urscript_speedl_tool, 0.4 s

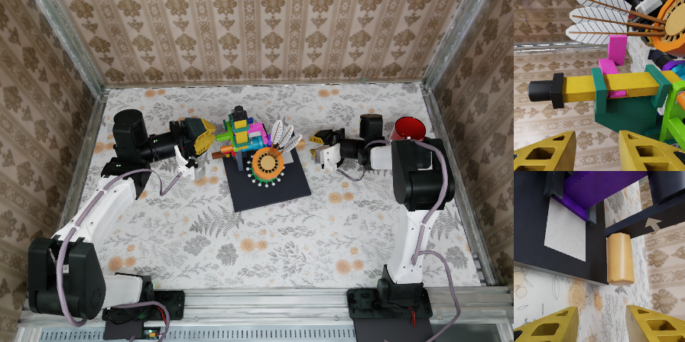R 149 906 608, -85 38 38, -12 -82 56, 30. L -125 687 499, 90 15 42, -14 99 -6, 26. Camera 965, -2 87 50, 100 2 0

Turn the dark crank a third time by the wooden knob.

speedl(in_tool([-0.001, 0.018, -0.036, -0.02, -0.03, -0.01]), a=5) # right
rq_move(171) # right
speedl(in_tool([0.000, 0.000, 0.000, 0.00, 0.00, 0.00]), a=5) # left
rq_move(183) # left
